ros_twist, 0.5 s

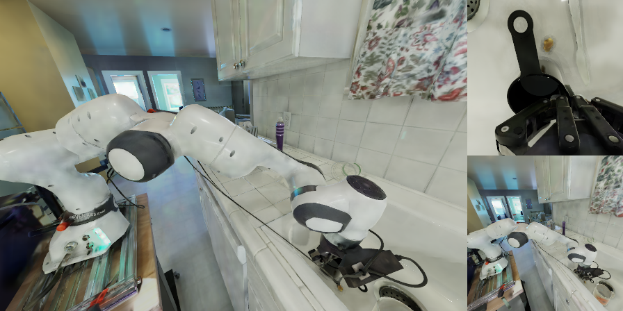R 600 -467 55, 10 16 -98, -95 32 -4, 5. Camera 215 -601 585, 46 80 -38, 85 -52 -7

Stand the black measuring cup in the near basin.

twist: {linear: {x: -0.001, y: 0.000, z: 0.000}, angular: {x: -0.01, y: 0.01, z: 0.01}}
gripper: {position: 0.000}
